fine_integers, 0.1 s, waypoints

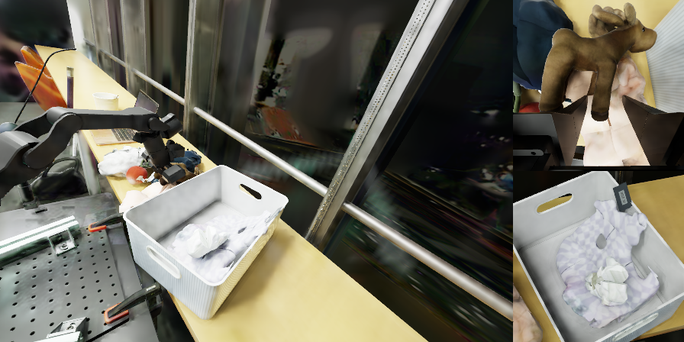R 492 240 90, 33 6 -94, 21 -98 0, 53. Camera 292 -401 545, 61 63 -48, 78 -58 22
49237,23990,8962,-30499,-3229,-5216,5274

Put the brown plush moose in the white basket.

49629,24068,7791,-30476,-3263,-5197,1073
